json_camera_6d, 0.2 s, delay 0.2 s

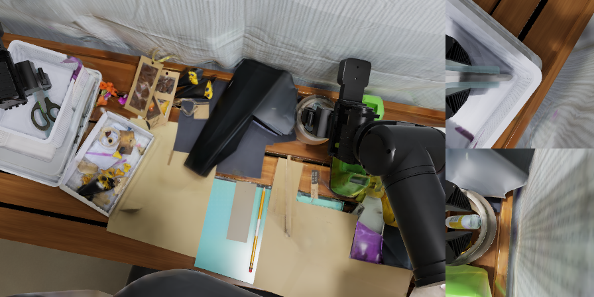R 204 -73 993, -11 -22 97, 99 10 14, 26. L -403 -132 986, -9 -5 100, 94 -33 7, 27. Camera 1021, 0 -20 -98
{"right": {"position": [0.204, -0.073, 0.993], "rotation": [0.128, -0.971, -0.201, 0.985, 0.102, 0.136], "gripper": 0.026}, "left": {"position": [-0.403, -0.132, 0.986], "rotation": [-0.329, -0.942, -0.073, 0.940, -0.334, 0.067], "gripper": 0.027}}

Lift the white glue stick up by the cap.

{"right": {"position": [0.204, -0.073, 0.991], "rotation": [0.130, -0.969, -0.211, 0.985, 0.102, 0.137], "gripper": 0.004}, "left": {"position": [-0.401, -0.145, 0.915], "rotation": [-0.327, -0.942, -0.072, 0.941, -0.331, 0.067], "gripper": 0.029}}
